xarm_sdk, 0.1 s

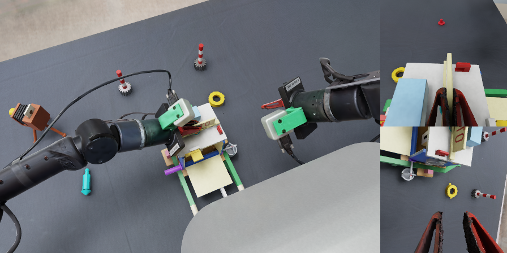R 338 -182 279, 49 33 -81, 84 9 54, 17. L 399 -35 206, -1 -87 -49, -100 2 -1, 5. Camera 169 79 783, 37 -16 -91, -40 -92 0
right.set_servo_cartesian([338.0, -181.5, 278.7, 146.1, -13.6, 105.0])
right.set_gripper_position(153)
left.set_servo_cartesian([398.7, -34.6, 206.3, -178.8, -60.6, -92.0])
left.set_gripper_position(42)

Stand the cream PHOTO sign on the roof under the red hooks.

right.set_servo_cartesian([338.0, -181.6, 278.5, 146.0, -13.5, 105.0])
right.set_gripper_position(161)
left.set_servo_cartesian([398.6, -35.6, 203.2, -178.7, -60.7, -92.2])
left.set_gripper_position(0)
